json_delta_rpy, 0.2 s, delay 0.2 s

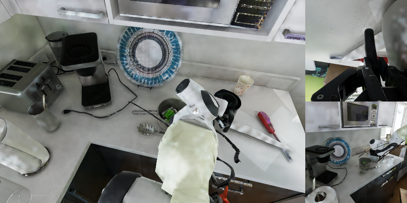R 463 -516 129, -19 -69 -70, 98 -19 -8, 19. Camera 132 -73 798, 62 -15 -77, -23 -97 0

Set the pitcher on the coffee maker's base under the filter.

{"arm": {"position": {"x": -0.2, "y": 0.3, "z": -0.5}, "grip": 0.00}}
